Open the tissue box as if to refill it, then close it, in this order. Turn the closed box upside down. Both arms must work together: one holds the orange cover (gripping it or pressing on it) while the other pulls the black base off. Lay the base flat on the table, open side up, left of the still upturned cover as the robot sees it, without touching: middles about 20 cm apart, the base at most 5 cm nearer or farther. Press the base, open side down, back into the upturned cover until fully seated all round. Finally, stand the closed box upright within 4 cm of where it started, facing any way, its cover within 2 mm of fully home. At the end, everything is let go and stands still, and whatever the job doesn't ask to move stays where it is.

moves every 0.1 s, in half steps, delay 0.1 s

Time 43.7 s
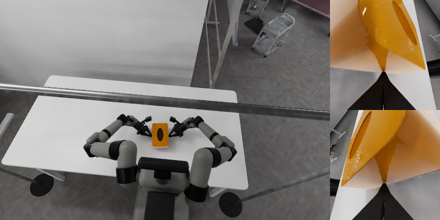C558 R509810386422552464504561579000e583740333 L479810386576550458497439421000e409737336

R462504503514494512500 L528510507514502492500
R476500501506496508500 L514504505506500495500
R489498498501500504500 L499502506502498499500
R497494500 L490496507
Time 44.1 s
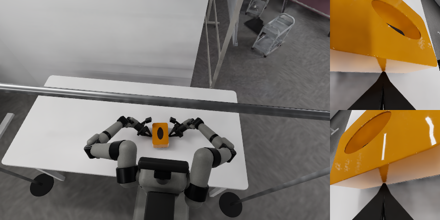C558 R509813387422554468503555583000e583742332 L479813387576553462497445417000e409739335

R507494500500500503500 L482496509501498502500
R512488496507498500500 L474488509508498504500
R514480495513496498500 L473482508515500506500
R523470498526496491500 L465468506526504511500
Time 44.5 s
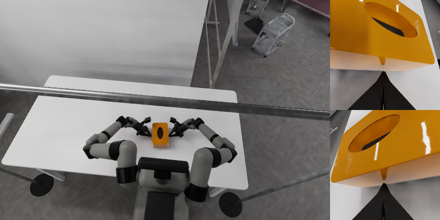C558 R510812387423555469503552585000e584740331 L477812387576554464497447415000e407737334

R533464498532494486500 L461460504535506514500
R542454493536494485540 L452452499539504516540
R550452490536496485540 L444454489536504518540
R553448480536498485540 L440450483535502516540
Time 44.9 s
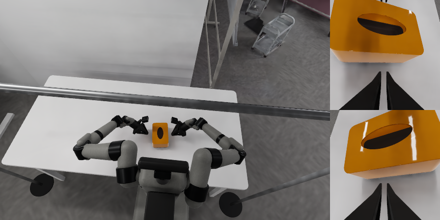C558 R515804386429568480503531595018e592731326 L471803387571567476497469405018e400725329

R556444478535498484540 L438444484536502515540
R550450480530498487540 L442450483531500514540
R544456485526498491534 L451458484525500514535
R532472486517500492518 L464472489520500510519
